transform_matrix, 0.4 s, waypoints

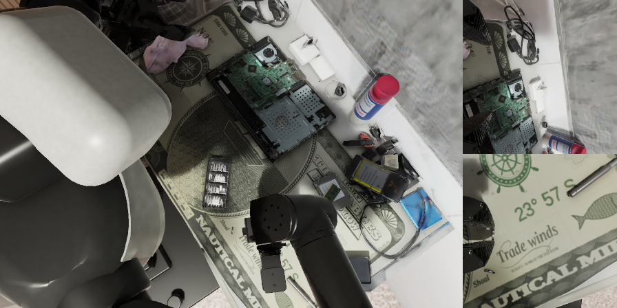R 236 -196 38, -1 0 -100, -90 44 1, 19. L 379 335 227, 79 -22 -58, -27 -96 1, 92. Camera 148 -201 964, 15 23 -96, 84 -54 0
right matrix: -0.439 -0.899 -0.007 0.236 -0.899 0.439 0.002 -0.196 0.002 0.007 -1.000 0.038; gripper: 0.019
left matrix: 0.558 -0.266 0.786 0.379 -0.149 -0.964 -0.220 0.335 0.816 0.006 -0.578 0.227; gripper: 0.092

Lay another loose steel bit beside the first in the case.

right matrix: -0.858 -0.514 -0.003 0.225 -0.514 0.858 -0.001 -0.154 0.003 0.001 -1.000 0.046; gripper: 0.014
